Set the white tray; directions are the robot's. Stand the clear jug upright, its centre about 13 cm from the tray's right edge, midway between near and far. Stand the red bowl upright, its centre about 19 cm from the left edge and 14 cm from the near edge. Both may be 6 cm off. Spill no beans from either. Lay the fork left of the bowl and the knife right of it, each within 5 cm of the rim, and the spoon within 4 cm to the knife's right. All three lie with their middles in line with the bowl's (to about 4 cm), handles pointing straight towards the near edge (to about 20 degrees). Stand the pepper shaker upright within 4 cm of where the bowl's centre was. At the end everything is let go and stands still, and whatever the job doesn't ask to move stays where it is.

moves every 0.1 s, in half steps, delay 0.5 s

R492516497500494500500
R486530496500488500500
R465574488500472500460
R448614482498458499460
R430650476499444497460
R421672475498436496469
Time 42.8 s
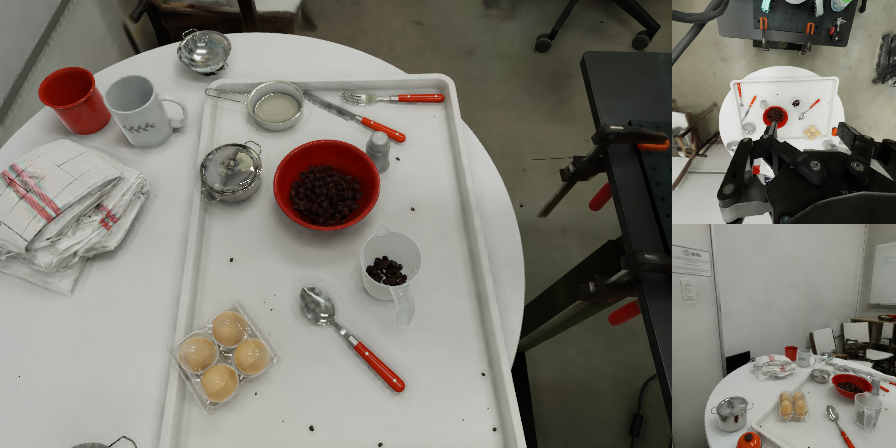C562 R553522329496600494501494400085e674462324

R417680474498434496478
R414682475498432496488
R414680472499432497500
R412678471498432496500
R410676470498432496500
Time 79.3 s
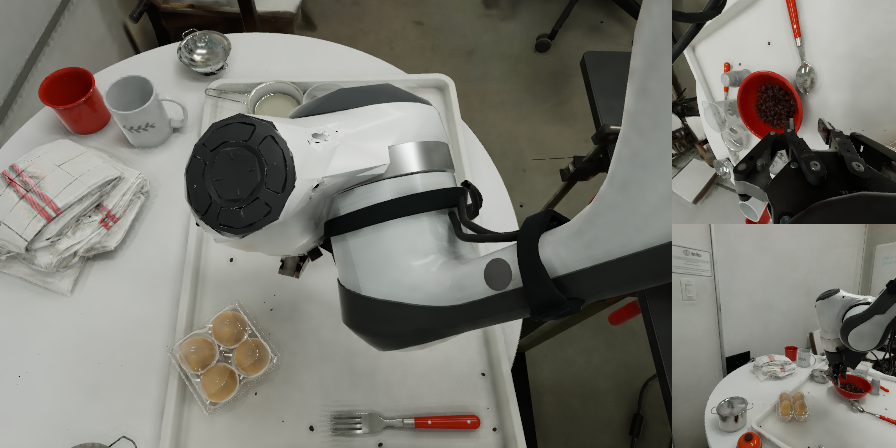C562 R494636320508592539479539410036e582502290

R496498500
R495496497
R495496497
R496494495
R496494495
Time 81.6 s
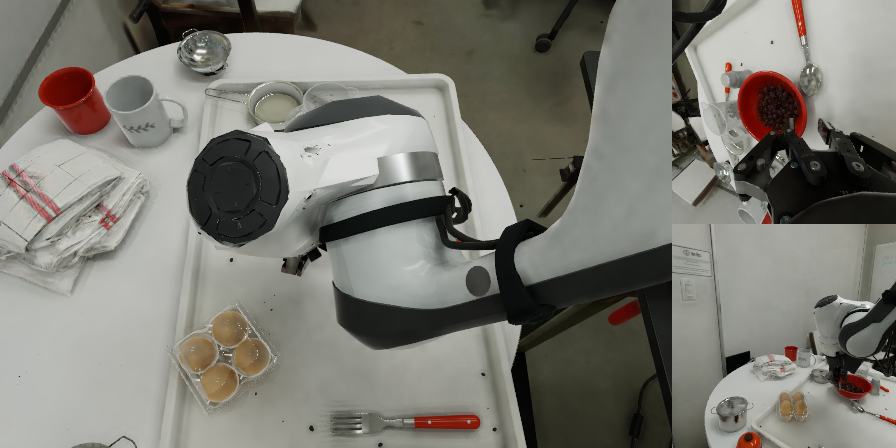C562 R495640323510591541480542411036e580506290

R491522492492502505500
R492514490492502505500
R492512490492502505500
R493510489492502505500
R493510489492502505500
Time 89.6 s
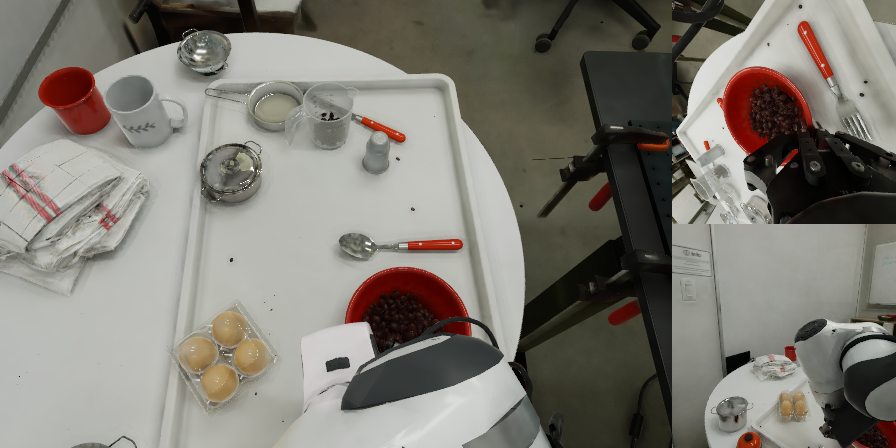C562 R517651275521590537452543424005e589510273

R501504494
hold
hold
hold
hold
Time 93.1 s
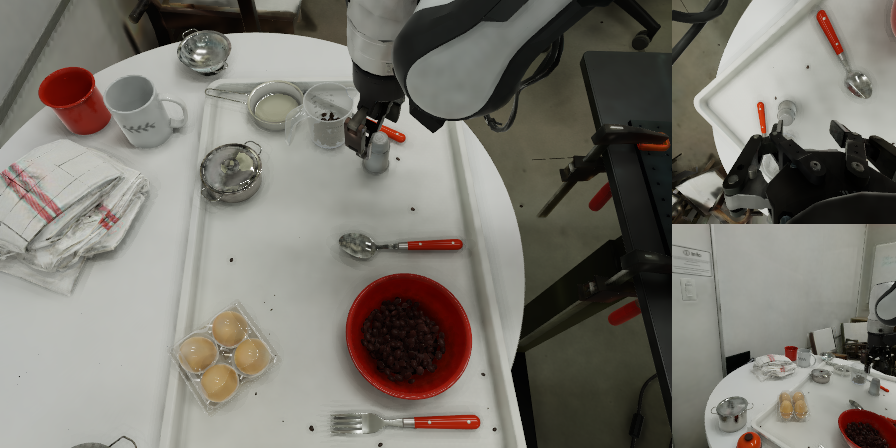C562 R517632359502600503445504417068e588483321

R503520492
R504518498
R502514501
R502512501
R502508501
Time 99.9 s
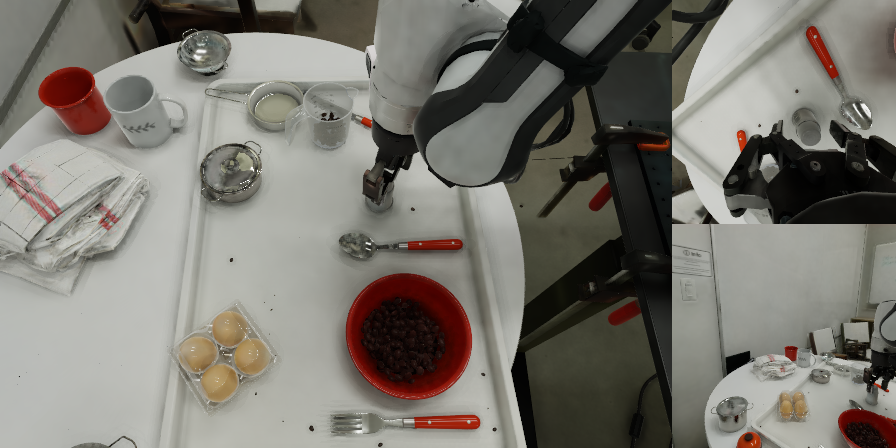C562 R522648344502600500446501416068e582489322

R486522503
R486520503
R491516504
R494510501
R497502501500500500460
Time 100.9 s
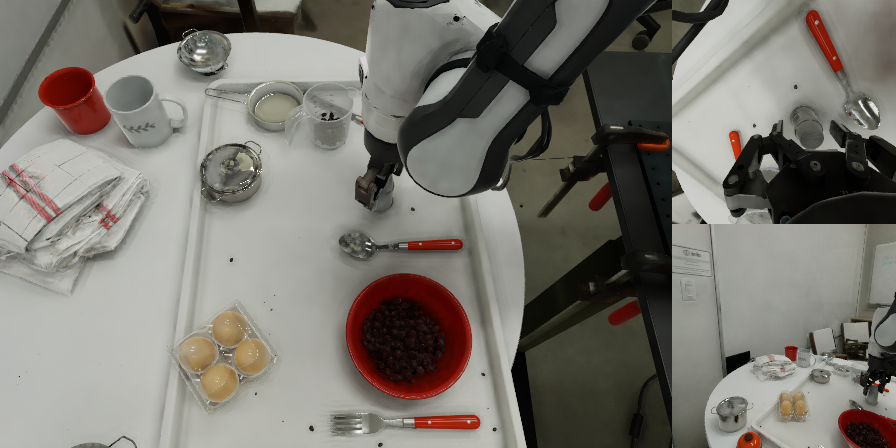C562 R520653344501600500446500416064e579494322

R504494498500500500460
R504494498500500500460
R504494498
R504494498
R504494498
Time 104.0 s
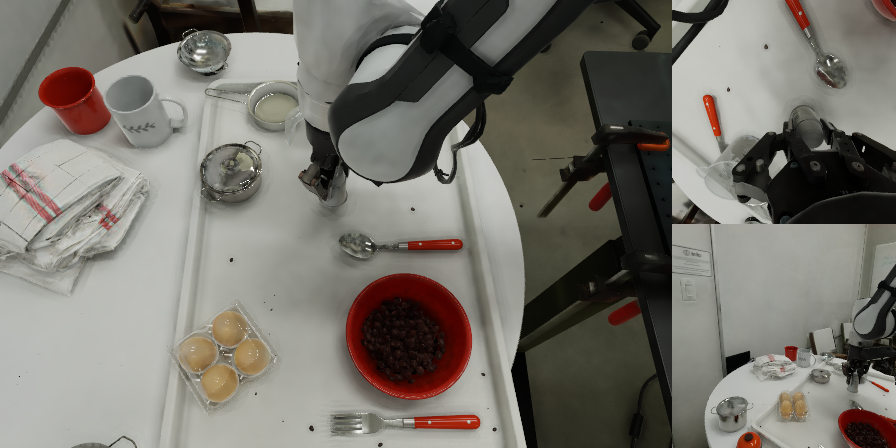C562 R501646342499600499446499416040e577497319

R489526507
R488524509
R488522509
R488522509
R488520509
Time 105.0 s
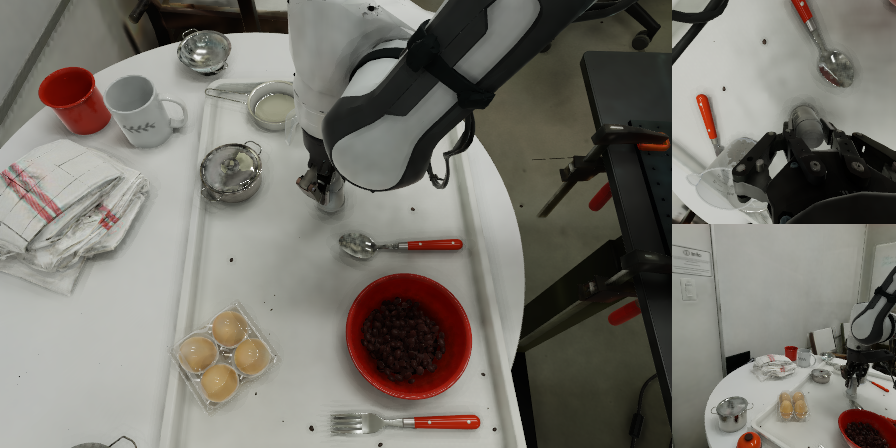C562 R499650343500600499446499416040e575500319

R504496498
R504496498
R504496498
R504496498
R504496498
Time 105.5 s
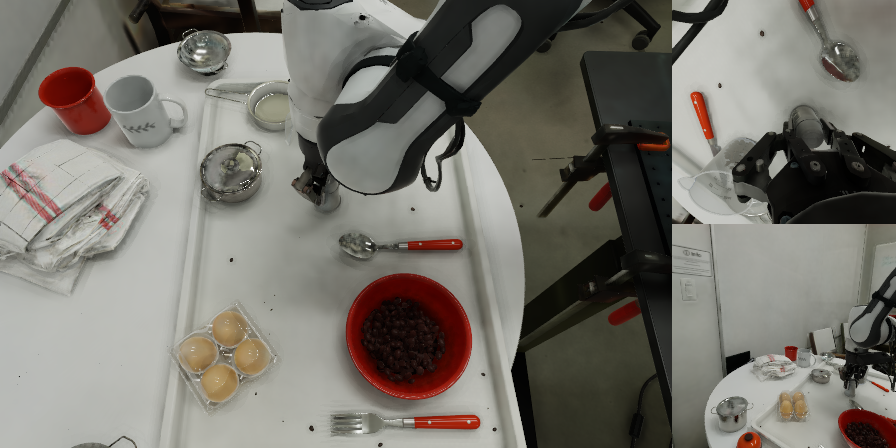C562 R498652344500600500445500416040e574503320

R504496498
R504496498
R504496498
R503496499
R503496499
R503496499
R503496499
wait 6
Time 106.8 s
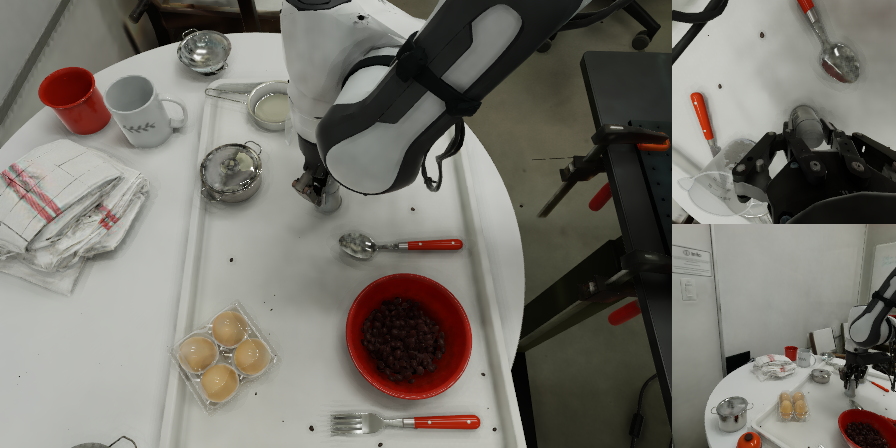C562 R498652344500600500445500416040e574503320

hold
hold
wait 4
R499502502500498500518
R499502502500498500518
R499502502500500500518
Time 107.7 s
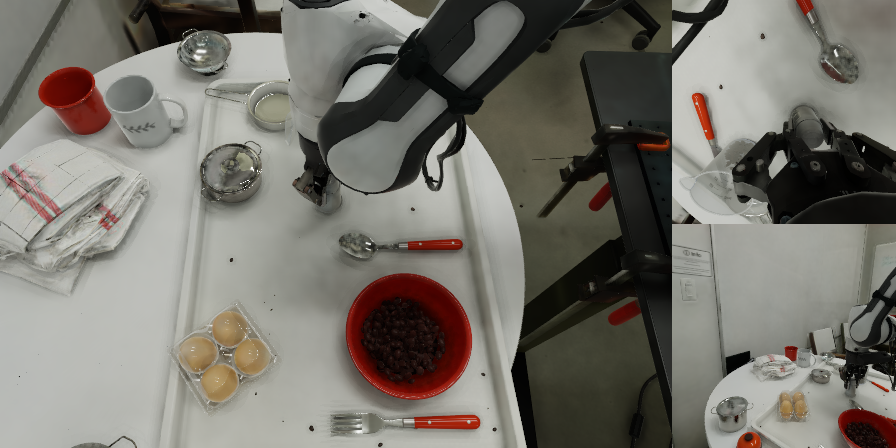C562 R499652344501600500445500416040e574503320

R499502502500500500511
R499486502
R499468502
R499428502500500500484
R503394502500500500484
R518378516500500500488
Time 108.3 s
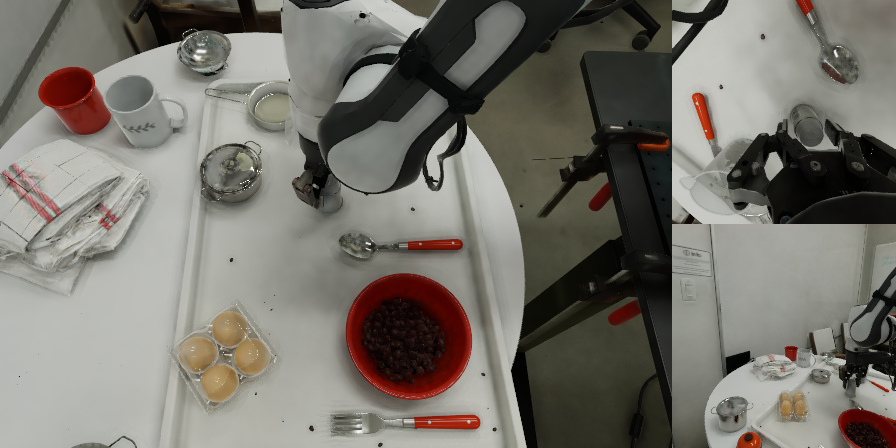C562 R499652343501600500445500416058e574502320

R534376528
R565416562
R590456591499498497500
R612498616
R617524634498494499500
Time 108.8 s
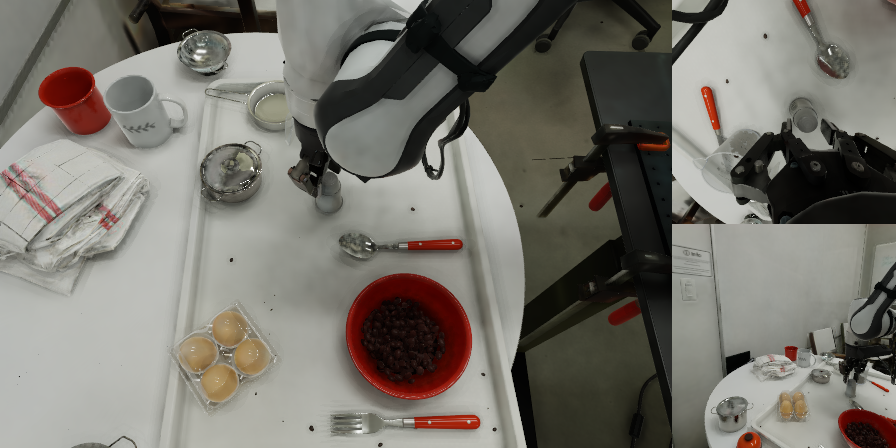C562 R497644344500600500446500416043e577497320

R606532629499494502500
R591532615500494504500
R559534576499494506500
R531536545499496506500
R507532516499498506500
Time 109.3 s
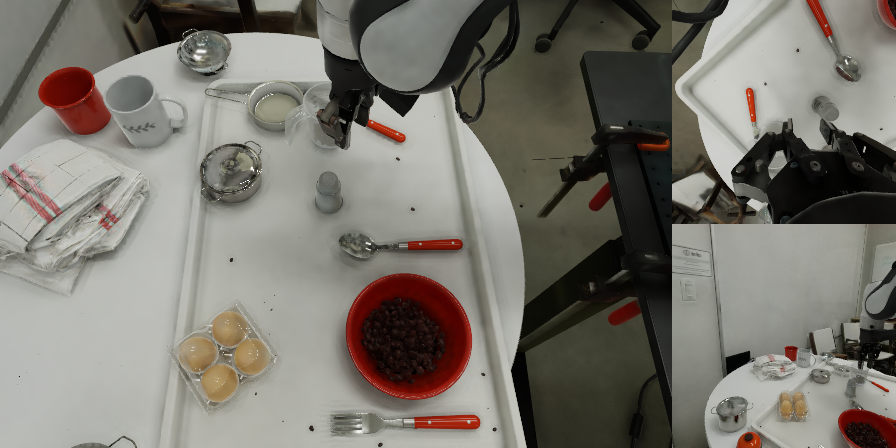C562 R509632358501600500446501416042e585486325

R491532504499498506500
R482532498499498506500
R482532503499500506500
R482530506500500507500
R482528510500500507500
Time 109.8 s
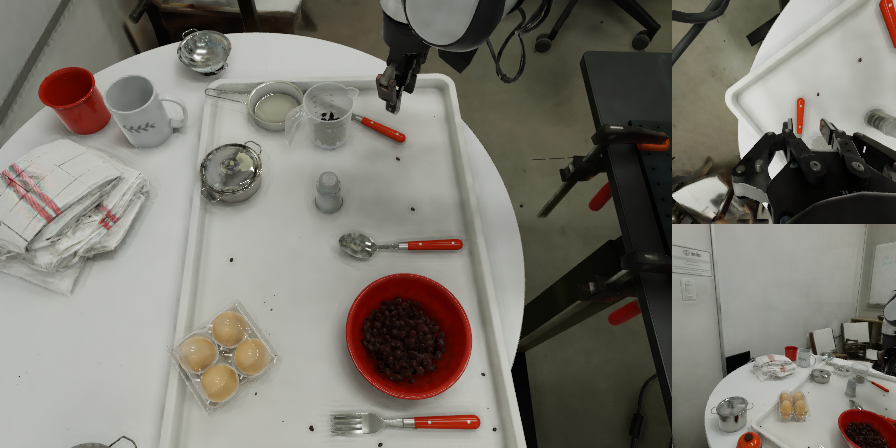C562 R527638377503600501448502415042e587485335

R480524509500500507500
R480522509
R480518509
R480516509
R480516509
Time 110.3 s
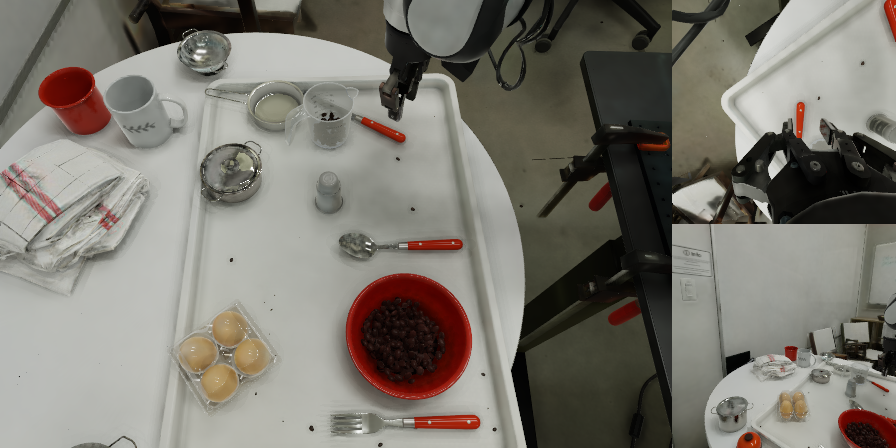C562 R528641376503600500449502414042e586486336

R480514509
R482514510
R486512508
R490508505
R494504501
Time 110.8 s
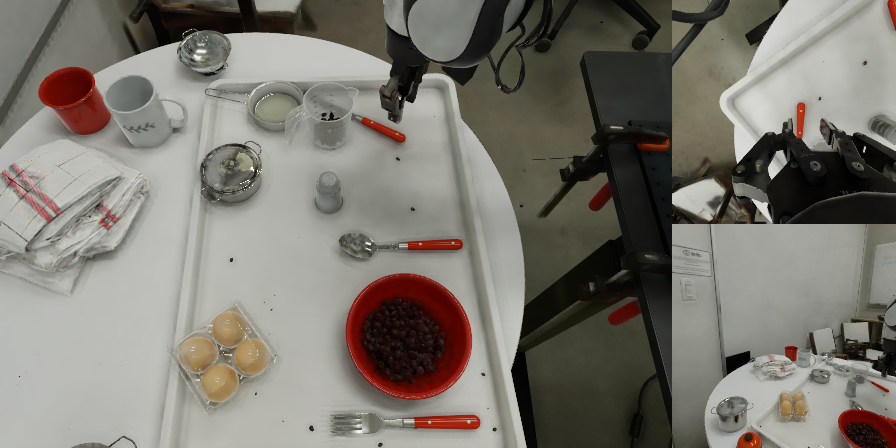C562 R527642376502600500449501414042e585487337

hold
R501496498
R501496498
R503496499
R503496499
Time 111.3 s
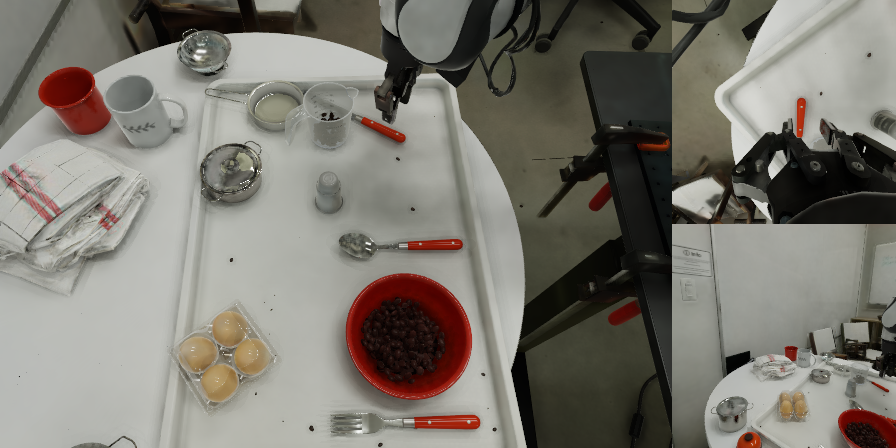C562 R525644378500600500449500414042e584489338

R503496499
R503496499
R503496499
R503496499
R503496499
R503496499
R503496499
R503496499
R503496499
R503496499
R504496498
R506498499
R506498499
R503500499
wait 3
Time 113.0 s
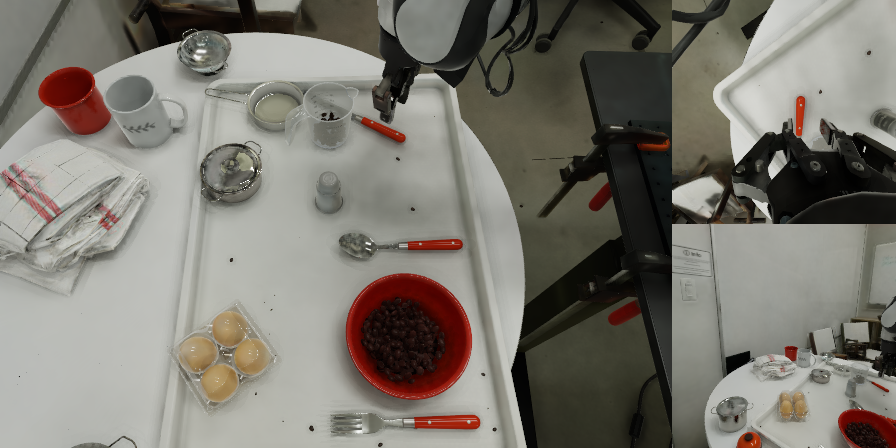C562 R525644378499600500449500414042e584489338

R500512500
R499524502
R499546502
R496568502
R493582503
R490586505
R484576507
R479562508
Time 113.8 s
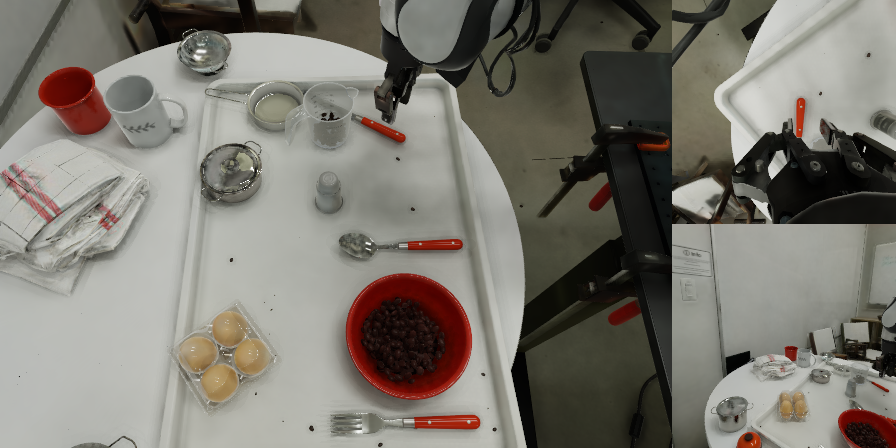C562 R526644377500600500449500414042e583490338

R477546507
R478536505
R479528503
R481524505
R482522503
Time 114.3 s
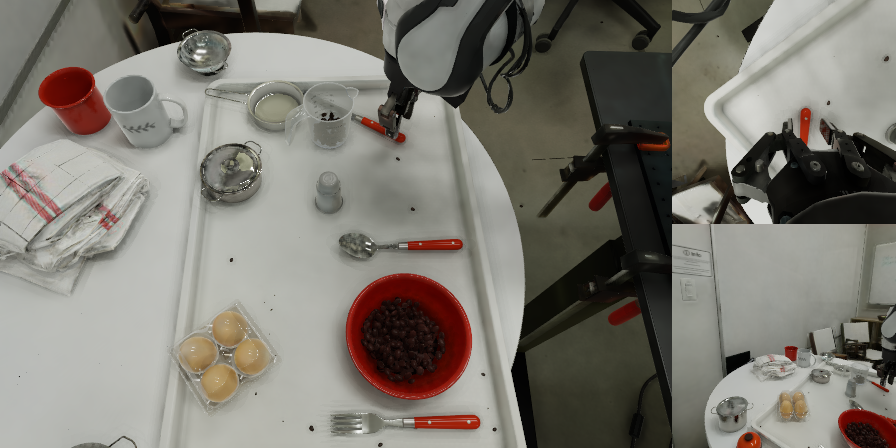C562 R528654377501600500449501414042e580495340

R483522504
R485522502
R485522502
R486520503
R491516504
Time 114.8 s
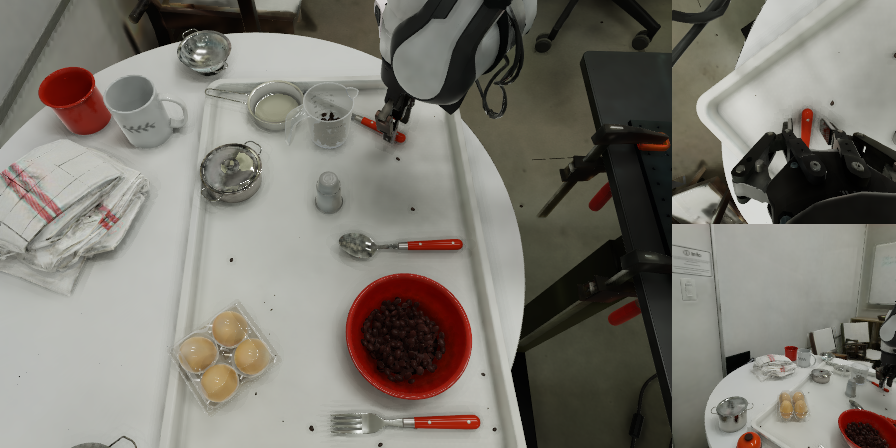C562 R527656377501600500449501414042e579498341

R493510503500502500460
R497502501500502500460
R498498499500502500461
R501496498498500499471
R503498495498500499481
R505498496499500497485
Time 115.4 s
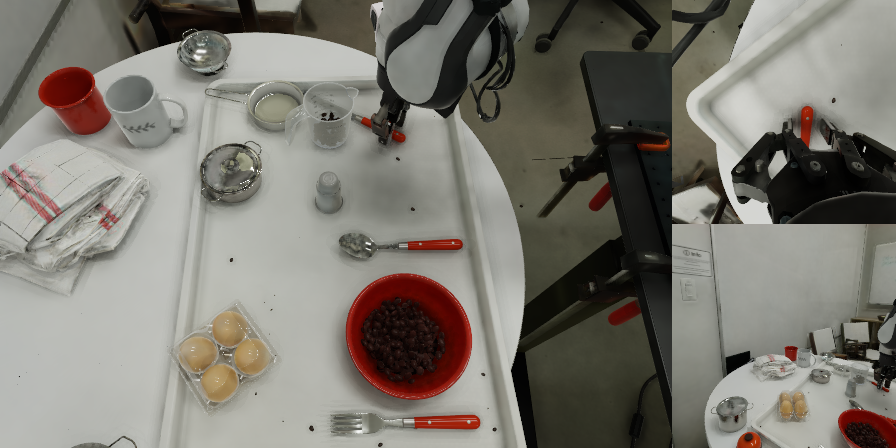C562 R525659378500600500449500414039e578500342

R505498496499500497485
R505498496499500497485
R505498496
R505498496
R505498496
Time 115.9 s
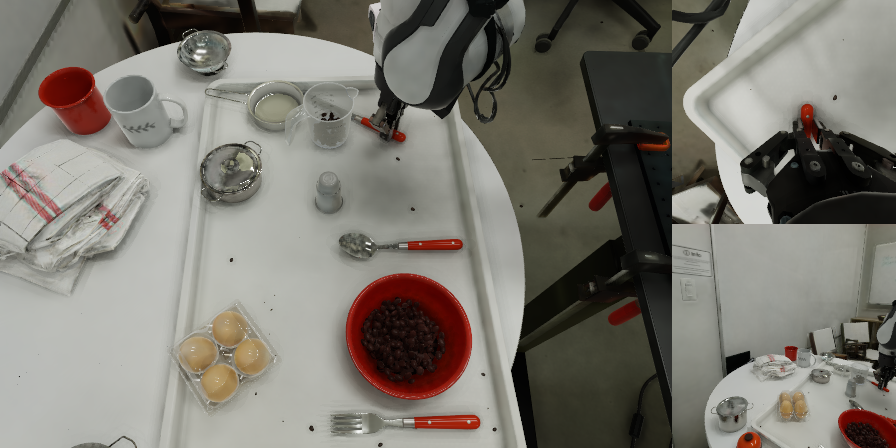C562 R524659378500600500448500414015e577501342

R505498496
R504498498
R504498498
R504498500
R504498500
R503498502
R503498502
R503498502
R502498504
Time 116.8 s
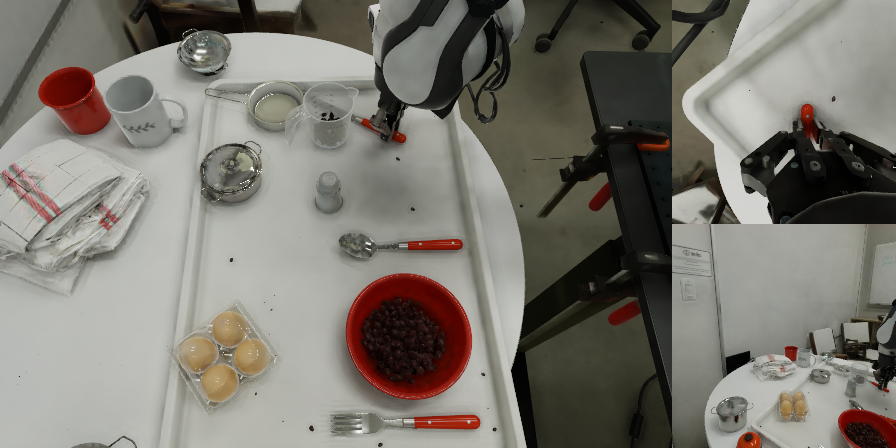C562 R525659378500600500449500414015e577501342

R510484504
R517470503
R536434503
R550400503
R561372500
R568356497
R572352483500496504490
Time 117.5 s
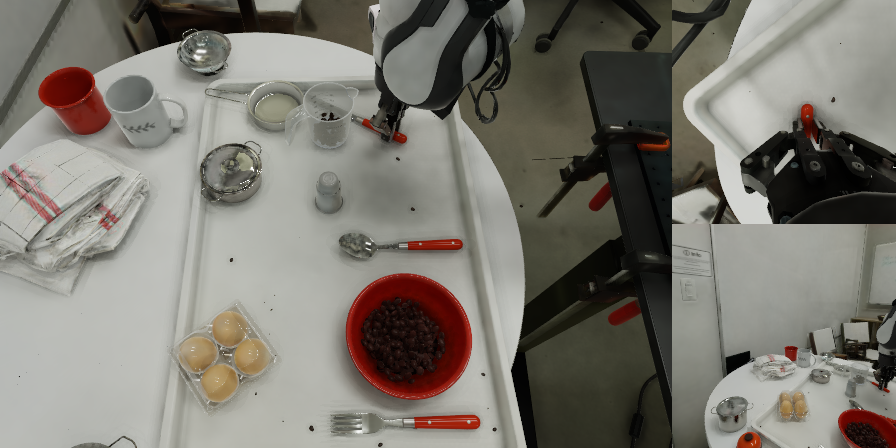C562 R526659378501600500448500415015e579499341

R574356471500492504490
R572370434500484504490
R568382401498476503490
R555408362500466504490
R544428337500460504490
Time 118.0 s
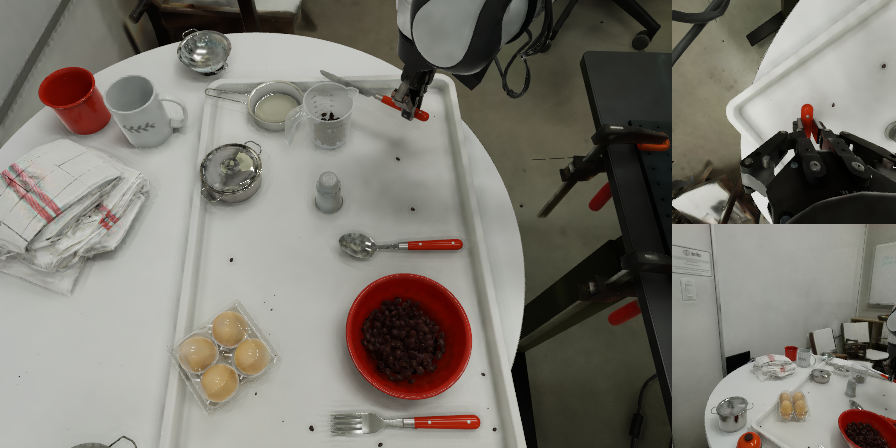C562 R535642380502600500447501415015e588486338

R524464324500456504490
R507494325500454507490
R489524331502454508490
R476548337502454508490
R469584352502456508490
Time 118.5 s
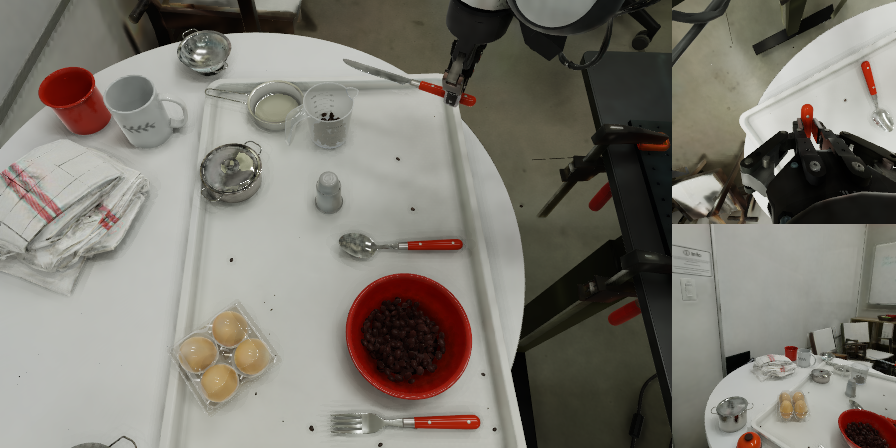C562 R546624362503600500461501408015e604470330

R466618366502460508490
R467638402502472508490
R465648431501480506490
R463634465501488506490
R459614486499494506490
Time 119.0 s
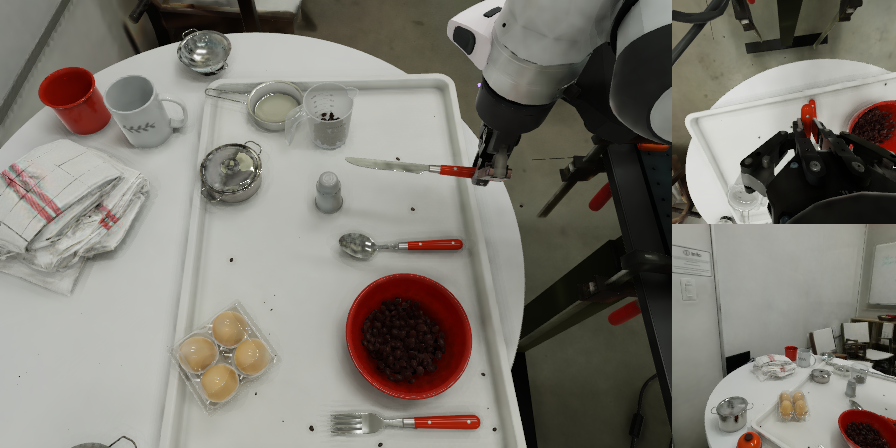C562 R549627328503600499490499400015e606469321

R460582496497496508490
R461556499497498508490
R463536498497498508490
R467526496497498508490
R473526498497498508490
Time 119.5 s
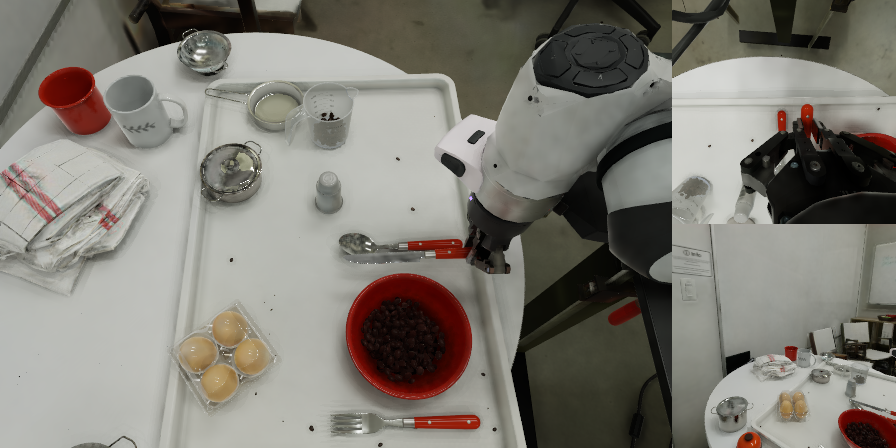C562 R549647314504600501503501400015e591480315

R475524499497498508490
R476522501497498508490
R475520503497498505490
R476516504497498505490
R477514502497498505490
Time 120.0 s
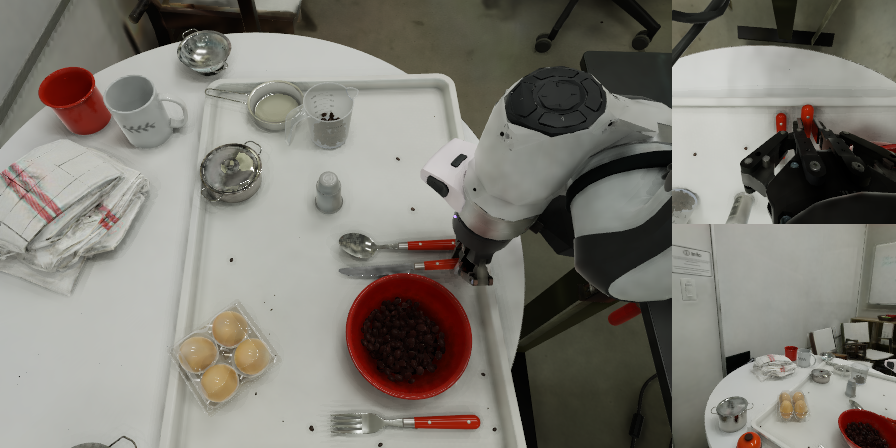C562 R548655315503600501503501400015e583488315

R478512501497498505490
R478510498496498507490
R479508496496498507490
R479508496497498508490
R480508497499498506490
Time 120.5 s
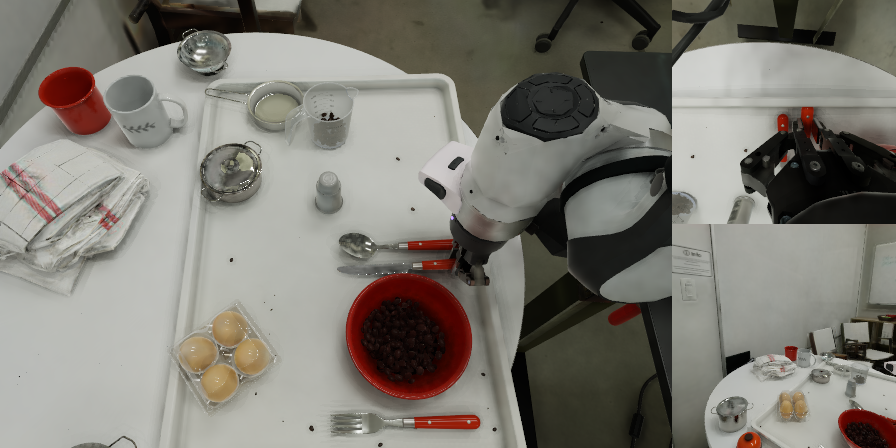C562 R547657316503600501503501400015e582490315

R485506498
R490504496
R496500500
hold
hold
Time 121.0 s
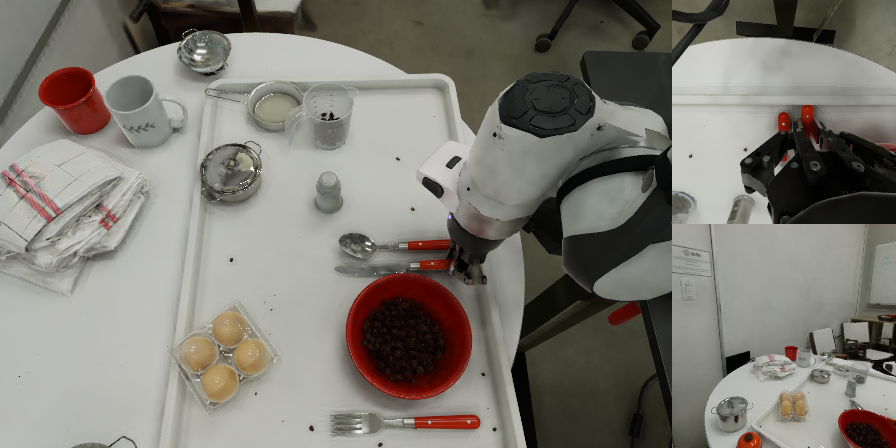C562 R546658316501600500504500400015e581491317

hold
hold
hold
hold
hold
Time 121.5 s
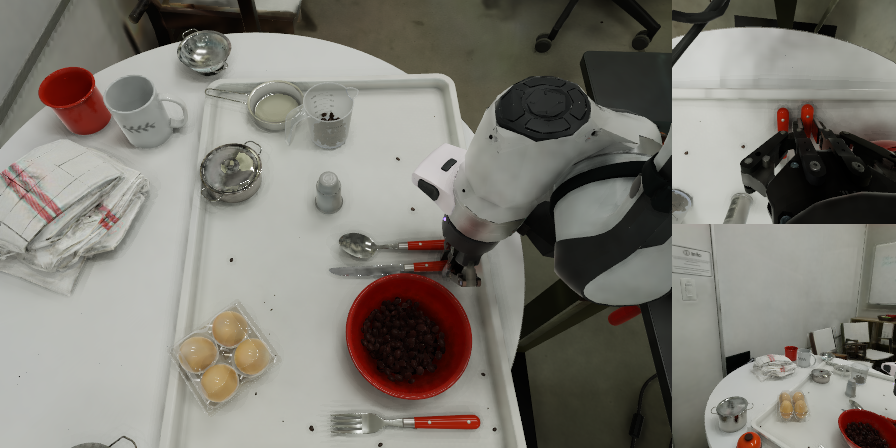C562 R544659315500600500505500400015e580492317

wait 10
R503498499500500500514
R500498500500500500508
R498498499500500500508
hold
R492464502
R486430503
R468342511501500498540
R453264515499500497540
R439206514499500497540
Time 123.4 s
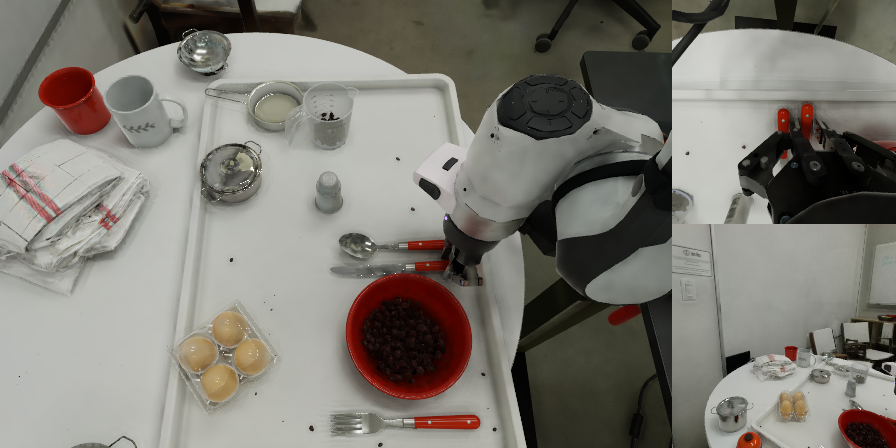C562 R544659316500600500505500400022e581491317

R437176510498500499540
R449214513498502499540
R454266517500502500531
R465350518504502498522
R470414519505502496513
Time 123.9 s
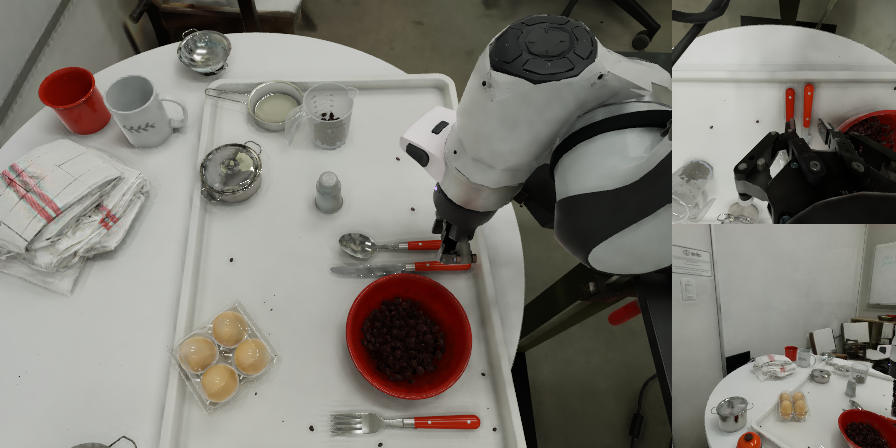C562 R535635319500600501505501400044e596478317

R477468514508502495500
R481496512508502495500
R485506512508502495500
R485508512508502495500
R484508511508502495500
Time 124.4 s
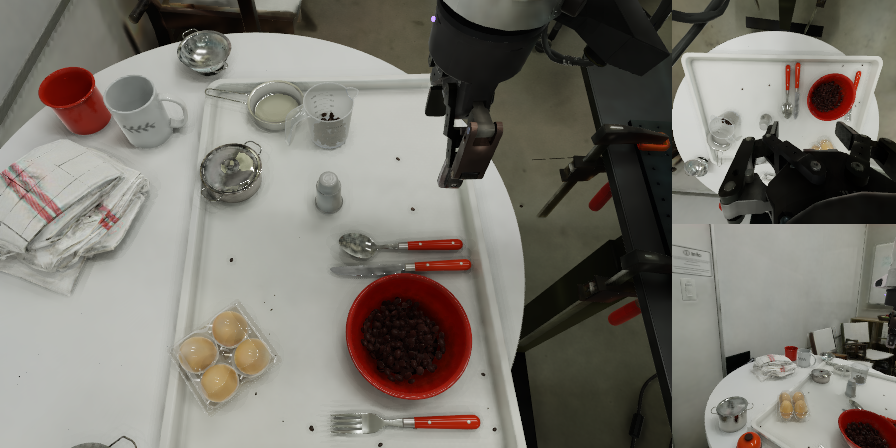C562 R527590320498600497505497400085e626460323

R484508511508502495500
R483506508507502497500
R487506506
R492504502
hold
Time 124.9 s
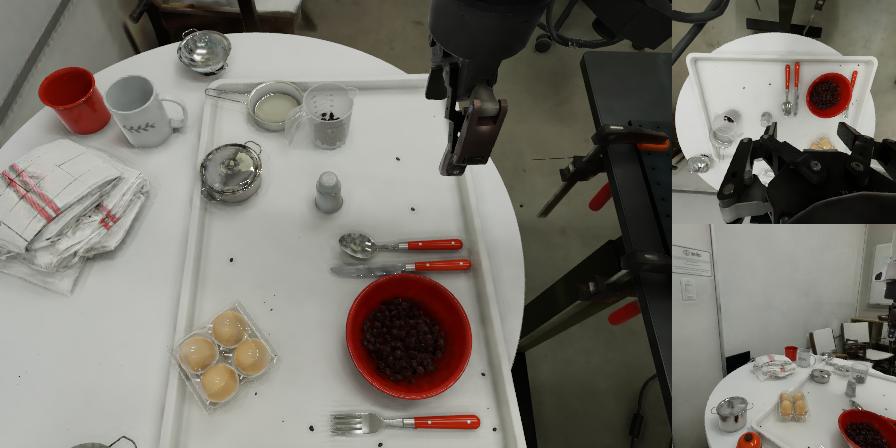C562 R527589320499600497505497400085e627460324

hold
R503496499
R503496499
R503496499
R503496499
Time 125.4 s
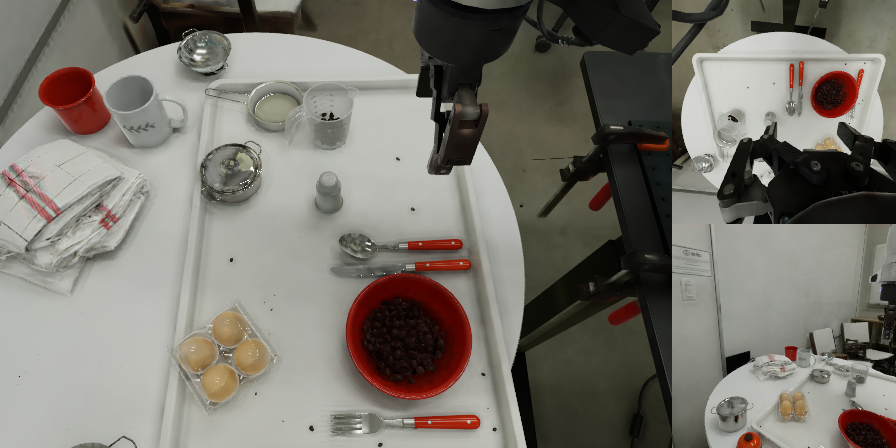C562 R524590322500600500504500400085e625461323

R503496499
R503496499
R503496499
R503496499
R503496499
R504498500
R504500500
R504500500
R504502500
R504502500
R504502500
hold
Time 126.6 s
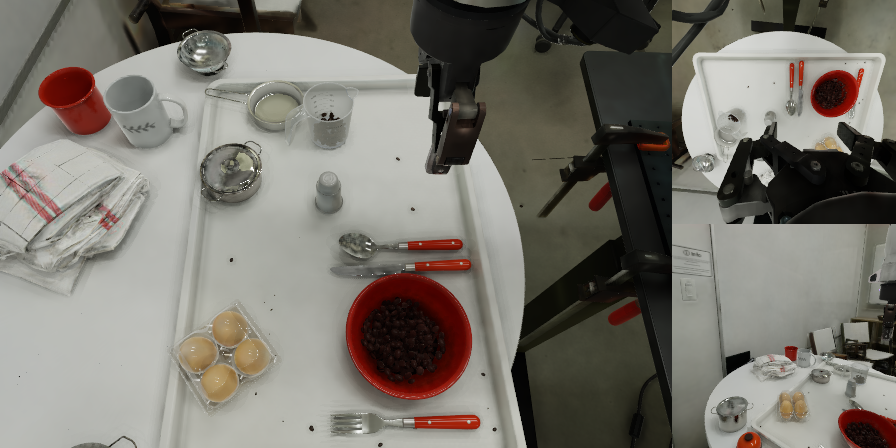C562 R524589321500600500504500400085e624461323

hold
hold
hold
hold
hold
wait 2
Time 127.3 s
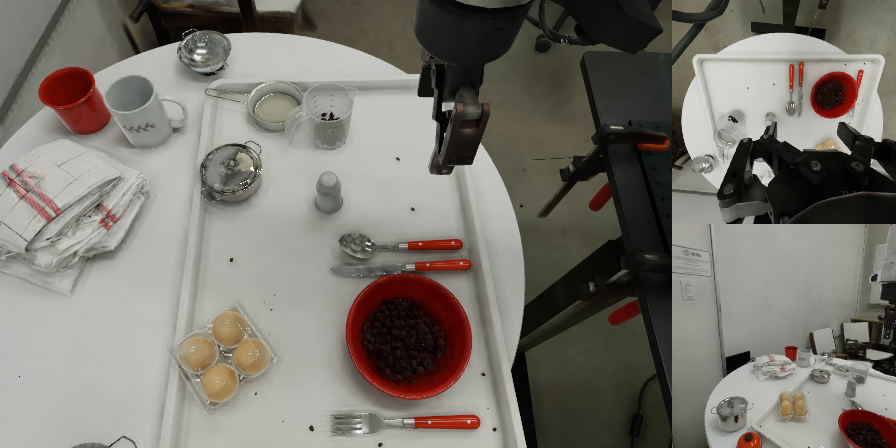C562 R525590321501600500504500400085e625461323

hold
